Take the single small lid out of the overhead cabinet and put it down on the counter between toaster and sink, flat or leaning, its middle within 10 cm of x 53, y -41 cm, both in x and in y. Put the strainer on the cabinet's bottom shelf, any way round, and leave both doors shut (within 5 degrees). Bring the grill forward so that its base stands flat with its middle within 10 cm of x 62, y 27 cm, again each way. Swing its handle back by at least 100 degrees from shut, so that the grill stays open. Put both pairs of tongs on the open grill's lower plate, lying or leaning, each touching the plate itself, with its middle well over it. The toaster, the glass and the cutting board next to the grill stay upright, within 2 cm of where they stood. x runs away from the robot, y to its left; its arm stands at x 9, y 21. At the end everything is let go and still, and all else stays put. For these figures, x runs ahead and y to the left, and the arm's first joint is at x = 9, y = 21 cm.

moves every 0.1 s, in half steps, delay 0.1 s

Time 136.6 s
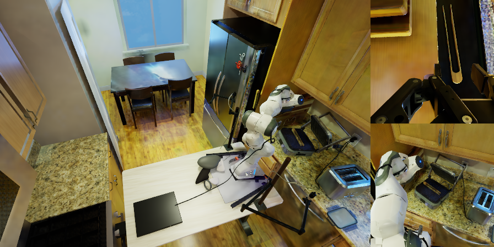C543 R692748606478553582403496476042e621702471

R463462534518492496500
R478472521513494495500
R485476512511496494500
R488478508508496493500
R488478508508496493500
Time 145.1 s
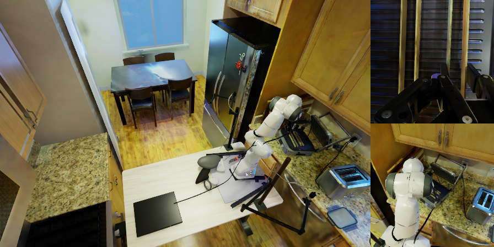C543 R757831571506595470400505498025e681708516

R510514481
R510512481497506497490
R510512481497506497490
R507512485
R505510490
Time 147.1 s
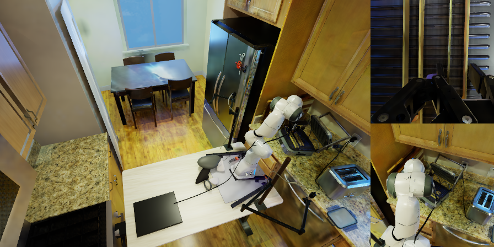C543 R759832569507595469400507500035e681708516

R486438520
R471404525
R455372529
R419348516501498502522
R389338503501496502522
R364340487501496502537
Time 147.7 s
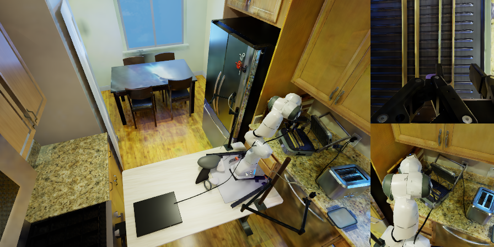C543 R753818573506595469400507502046e673704513

R350348473499496503528
R361370467499494503530
R376388468501494502522
R412422474501494502513
R442450480501496504505
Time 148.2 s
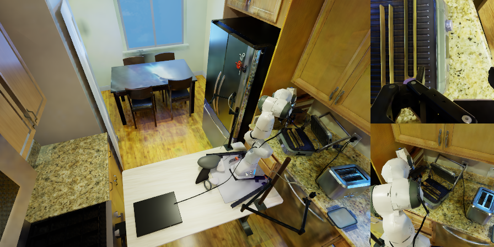C543 R733798570507595468400508502084e654697507

R464470487501496504500
R473480495500496506500
R476480498502494506500
R479478501502494506500
R481476500501496504500
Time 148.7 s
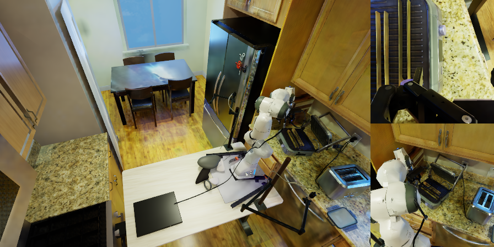C543 R730797569507595469400507501084e649696504

R487478498
R491486499
R496494499
hold
R502506499
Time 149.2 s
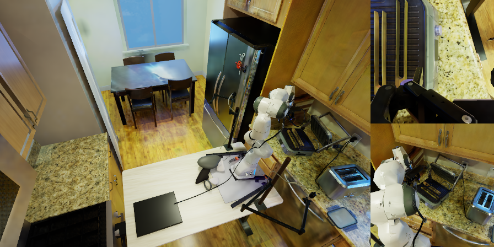C543 R728793569507595469400507500084e647696503

R504506499
R504504501
R504504501
R503504503
R503504503
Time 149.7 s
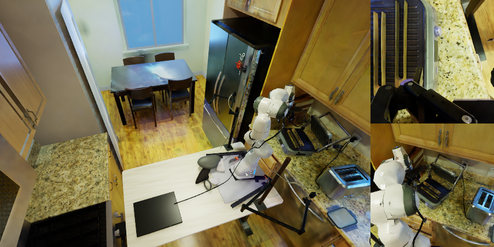C543 R728794568506595469400507500084e647696503

R503502503
R503502503
R503500503
R503500503
R503500503
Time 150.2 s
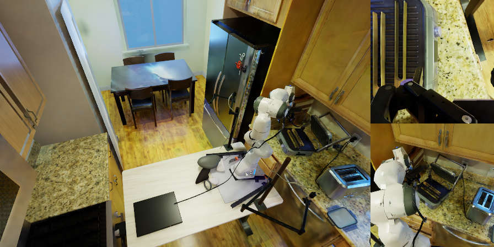C543 R728794568506595469400506500084e647696504

R503500503
R503498503
R503498503
R503498503
R503500503
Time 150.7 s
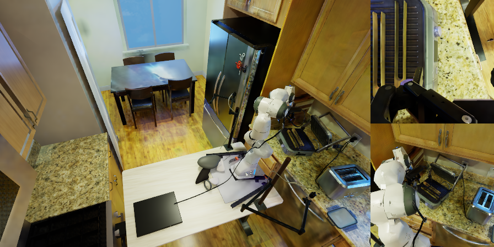C543 R728794568506595469400506500084e647696504

R503500503
done
